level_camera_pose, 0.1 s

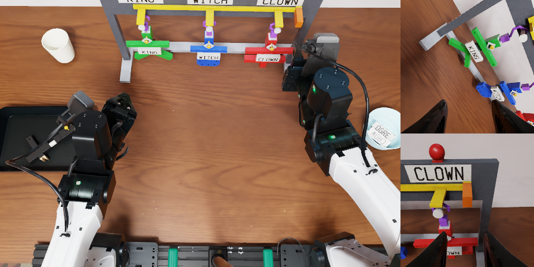R 220 620 415, -1 21 98, 100 1 0, 30. L -180 687 320, 7 44 90, 52 -78 34, 40. Camera 892, 0 94 34, 100 0 0
R555655354499521598600501500030 L455672330507544590552422534040

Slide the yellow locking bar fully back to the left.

done
